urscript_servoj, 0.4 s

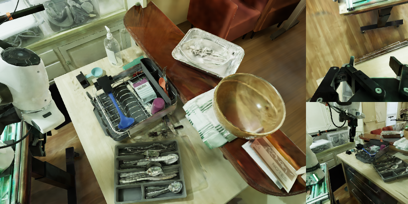R joints -9 -23 0 -138 -14 101 4, 344 -116 326, -29 -19 -94, 12 96 -24, 72. Camera 636 -406 960, 13 49 -86, 97 -25 1
servoj([-0.1548, -0.3980, -0.0071, -2.4004, -0.2462, 1.7589, 0.0664])
rq_move(39)

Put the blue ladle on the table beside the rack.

servoj([-0.1365, -0.2443, 0.0483, -2.2703, -0.0904, 1.7540, 0.3439])
